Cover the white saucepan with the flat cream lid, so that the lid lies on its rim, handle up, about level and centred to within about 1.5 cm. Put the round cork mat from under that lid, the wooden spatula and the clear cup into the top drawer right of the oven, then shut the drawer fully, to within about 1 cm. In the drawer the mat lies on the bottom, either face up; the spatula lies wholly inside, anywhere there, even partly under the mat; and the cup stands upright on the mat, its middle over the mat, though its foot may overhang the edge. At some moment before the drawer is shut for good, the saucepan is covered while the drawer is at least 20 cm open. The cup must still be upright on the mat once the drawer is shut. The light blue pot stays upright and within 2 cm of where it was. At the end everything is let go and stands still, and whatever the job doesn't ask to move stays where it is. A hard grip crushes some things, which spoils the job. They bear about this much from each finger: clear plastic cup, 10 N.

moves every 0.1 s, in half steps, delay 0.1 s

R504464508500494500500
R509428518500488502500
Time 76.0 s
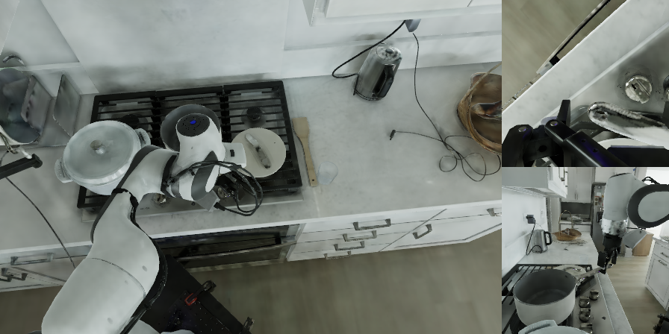C563 R480724343511599497420510559088e435638232

R520418541498472504500
R532420559498458506500
R530450551496464506500
R536474561494460508460
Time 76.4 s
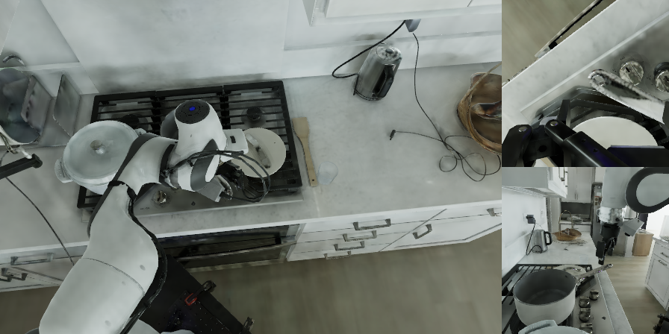C563 R482714348511599500414510549088e436638234

R539488572492456508460
R545496584492448508460
R550500592494446508468
R541502572494460506478
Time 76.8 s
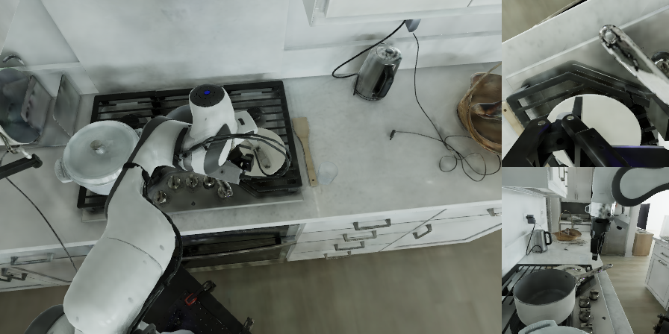C563 R487713357508600501405507529061e442638242

R541504572494458506487
R543504576494454504500
R536498559494464504500
R540500566494460504500
